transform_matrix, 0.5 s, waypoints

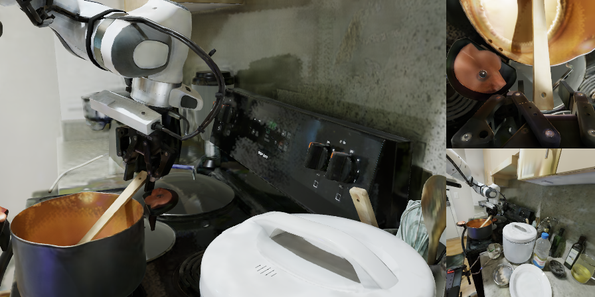R 470 427 213, -19 17 -97, -61 75 25, 50. Camera 369 -399 494, 31 92 -25, 95 -32 0
matrix: -0.767 -0.614 -0.186 0.470 -0.641 0.748 0.174 0.427 0.032 0.253 -0.967 0.213; gripper: 0.050

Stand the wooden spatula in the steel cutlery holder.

matrix: -0.771 -0.613 -0.169 0.468 -0.636 0.750 0.182 0.430 0.016 0.248 -0.969 0.198
